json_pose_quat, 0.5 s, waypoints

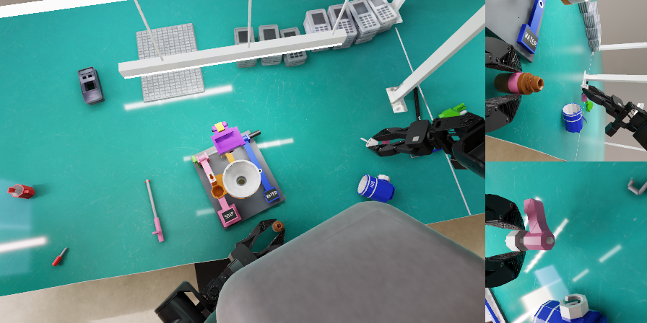R 363 -405 53, 28 49 -83, -77 63 11, 29. L 181 -57 37, 50 -83 -23, -86 -52 1, 29. Camera 168 51 861, 27 -6 -96, -21 -98 0
{"right": {"position": [0.363, -0.405, 0.053], "rotation": [0.239, -0.397, 0.869, 0.171], "gripper": 0.029}, "left": {"position": [0.181, -0.057, 0.037], "rotation": [0.308, 0.686, -0.383, 0.536], "gripper": 0.029}}

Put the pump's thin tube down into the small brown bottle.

{"right": {"gripper": 0.000}, "left": {"position": [0.182, -0.056, 0.059], "rotation": [0.308, 0.686, -0.382, 0.537], "gripper": 0.000}}
